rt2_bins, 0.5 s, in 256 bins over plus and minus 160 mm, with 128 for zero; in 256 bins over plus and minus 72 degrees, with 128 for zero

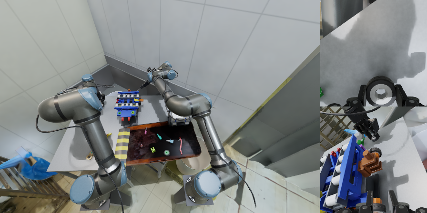R 775 70 173, -32 79 -53, 86 0 -52, 24. L 681 451 40, -1 0 -100, 85 -53 -1, 43. Camera -92 -51 951, 63 -4 -77, -4 -100 2

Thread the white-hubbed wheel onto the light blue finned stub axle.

0 128 128 128 128 128 128 186 128 128 137 128 128 128 246
